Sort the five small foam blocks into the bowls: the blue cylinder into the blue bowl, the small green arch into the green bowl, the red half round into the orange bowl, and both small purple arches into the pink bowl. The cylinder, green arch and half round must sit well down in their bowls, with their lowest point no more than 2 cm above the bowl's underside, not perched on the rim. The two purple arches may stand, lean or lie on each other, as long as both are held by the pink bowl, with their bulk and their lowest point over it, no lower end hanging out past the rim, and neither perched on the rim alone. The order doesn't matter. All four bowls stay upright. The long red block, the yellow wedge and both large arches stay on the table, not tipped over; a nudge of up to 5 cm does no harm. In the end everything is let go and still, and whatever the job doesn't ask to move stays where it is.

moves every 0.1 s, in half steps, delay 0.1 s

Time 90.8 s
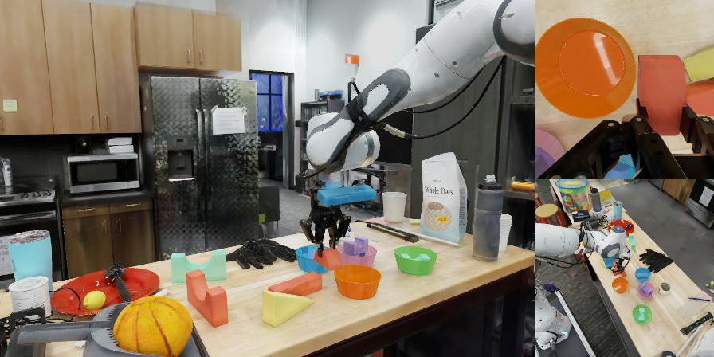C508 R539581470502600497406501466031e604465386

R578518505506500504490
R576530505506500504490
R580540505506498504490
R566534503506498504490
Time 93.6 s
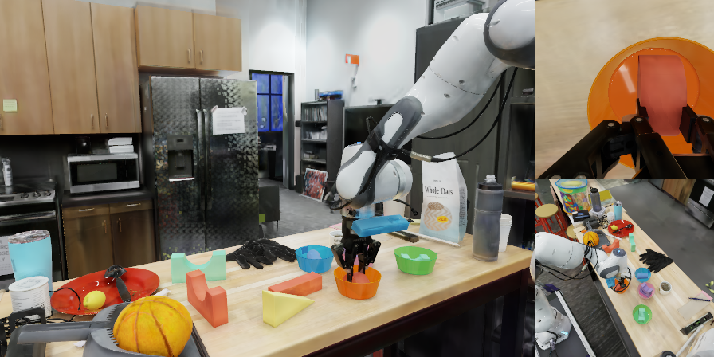C508 R555599472500600500406500466031e605466389

hold
hold
R500502500500500500520
R500500500500500500520
R500500500500500500520
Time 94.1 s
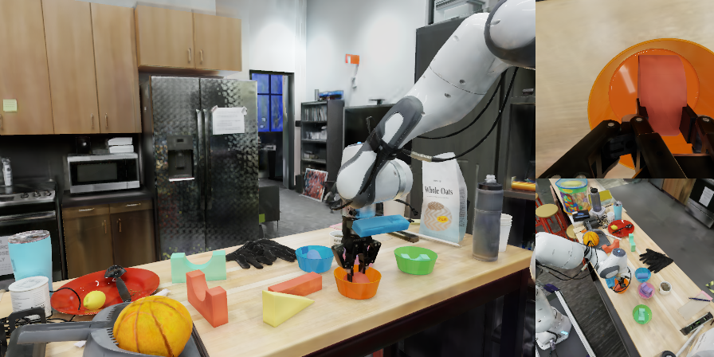C508 R556599472500600500406500466038e605466389

R500500502500500500512
R500452502
R500406502
R500362500
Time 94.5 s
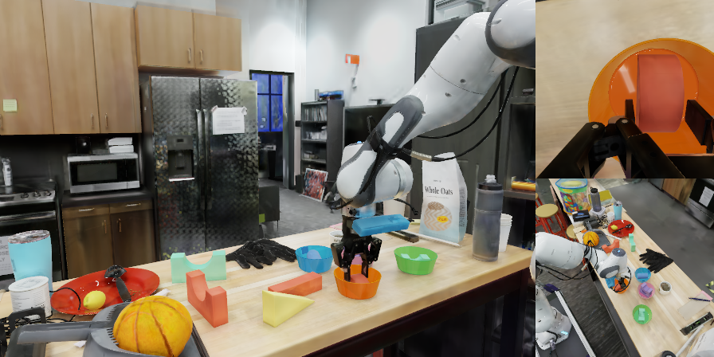C508 R555596472500600500406500466050e607465386

R500334502
R504374500
R504426500
R506474500
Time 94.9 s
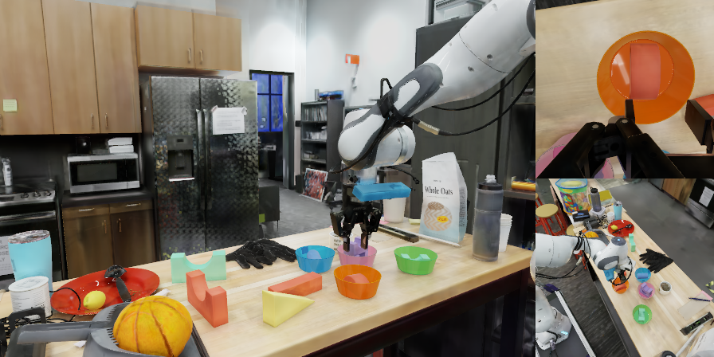C508 R555575472497600501406497466050e613464378

R506500502498500492500
R504506504498500492500
R504506506498500492500
R502504508
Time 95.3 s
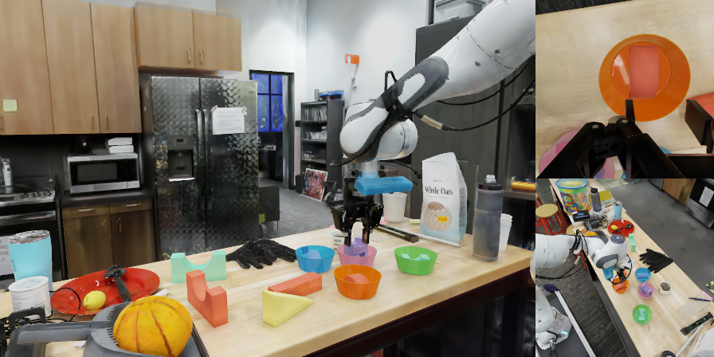C508 R556575471498600500406498465050e614463377

R498500508
R496498508
R496496506
R498498502
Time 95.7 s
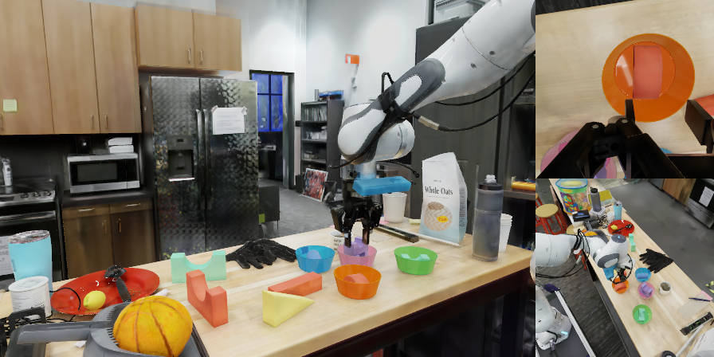C508 R555576472501600500406500465050e613464378

hold
hold
hold
hold
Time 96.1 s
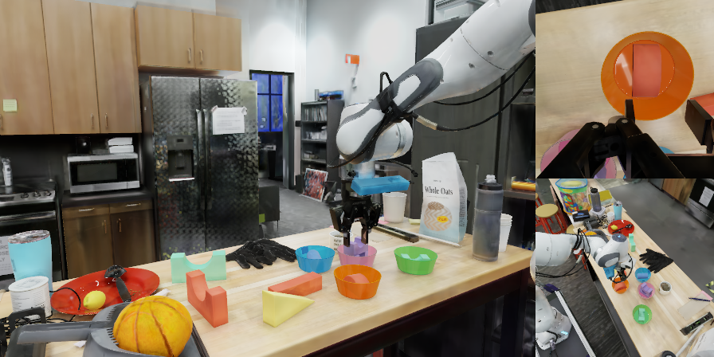C508 R555576472501600499406500466050e613464378

hold
hold
hold
hold
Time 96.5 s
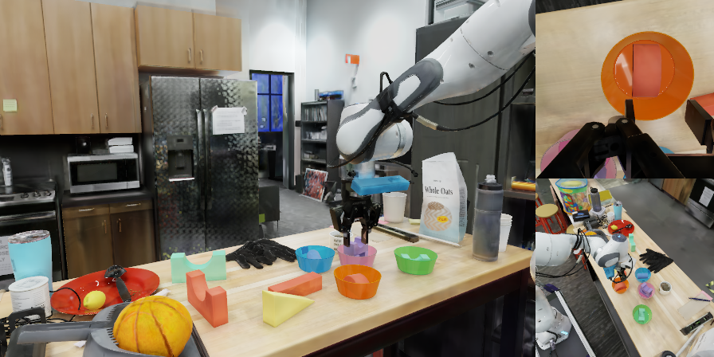C508 R555576472501600499406500466050e613464378

hold
hold
hold
hold
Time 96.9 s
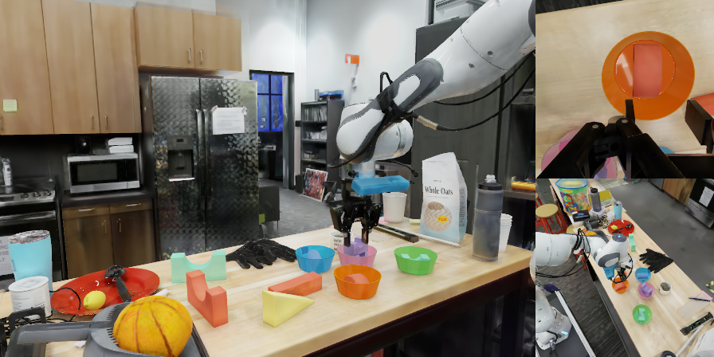C508 R555576472501600499406501466050e613464378

hold
hold
hold
hold
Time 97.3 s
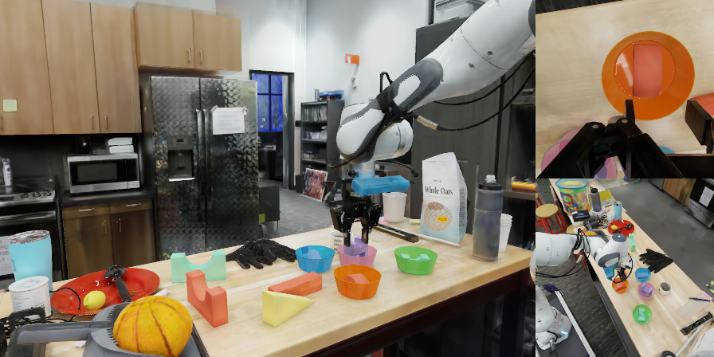C508 R555576472501600499406501466050e613464378

done
